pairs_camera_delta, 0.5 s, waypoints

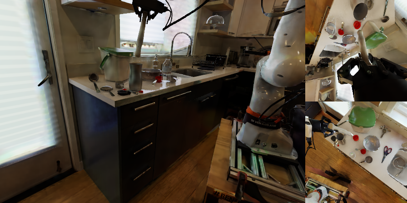R -49 -455 838, -19 35 92, -97 -22 -11, 32. Camera 270, 6 -93 -35

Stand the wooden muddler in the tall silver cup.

position x=-25 y=-5 z=-19 rotation rx=+5.7 ry=-2.8 rz=-9.5 grip=-32
